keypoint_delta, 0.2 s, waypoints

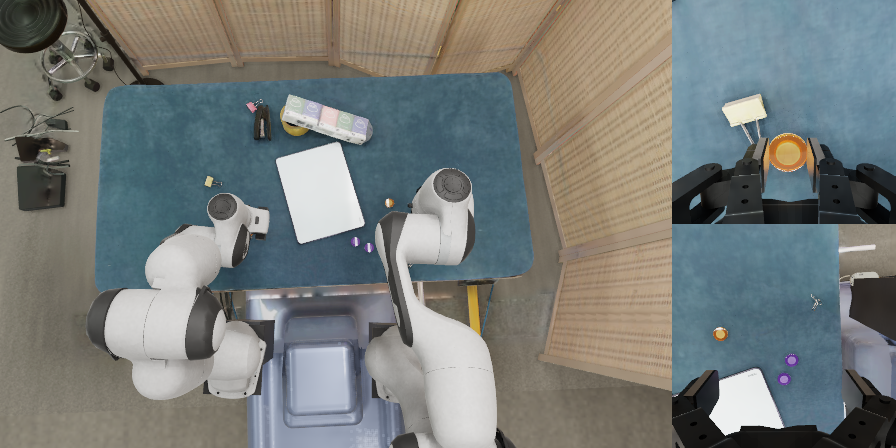R 207 1119 222, -1 100 -1, -5 -2 -100, 85. L -269 1374 247, 0 100 0, -7 0 -100, 27. Camera 1427, 0 98 19, 100 0 0

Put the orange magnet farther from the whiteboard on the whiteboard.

L548499516501499524496500471
